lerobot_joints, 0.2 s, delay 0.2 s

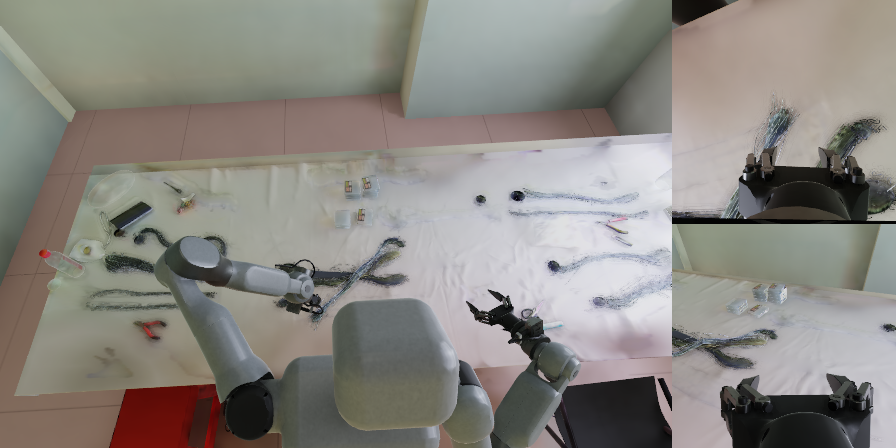R joints 84 -75 -87 116 5 -28 -79, 300 -442 216, 76 33 -56, 39 -92 -1, 89. L joints 134 62 -62 -116 35 -13 35, 349 139 92, 7 -3 -100, 35 94 -1, 59. Camera -29 26 1393, 48 -1 -88, -6 -100 -2
{"right_j1.pos": 84.2, "right_j2.pos": -74.7, "right_j3.pos": -86.5, "right_j4.pos": 116.3, "right_j5.pos": 4.5, "right_j6.pos": -28.5, "right_j7.pos": -79.0, "right_grip.pos": 100, "left_j1.pos": 133.7, "left_j2.pos": 61.8, "left_j3.pos": -61.7, "left_j4.pos": -115.8, "left_j5.pos": 34.6, "left_j6.pos": -12.7, "left_j7.pos": 35.3, "left_grip.pos": 66}

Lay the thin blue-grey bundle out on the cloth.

{"right_j1.pos": 84.2, "right_j2.pos": -74.7, "right_j3.pos": -86.5, "right_j4.pos": 116.3, "right_j5.pos": 4.5, "right_j6.pos": -28.5, "right_j7.pos": -79.0, "right_grip.pos": 100, "left_j1.pos": 136.3, "left_j2.pos": 69.5, "left_j3.pos": -62.6, "left_j4.pos": -110.3, "left_j5.pos": 39.2, "left_j6.pos": -21.9, "left_j7.pos": 31.7, "left_grip.pos": 64}
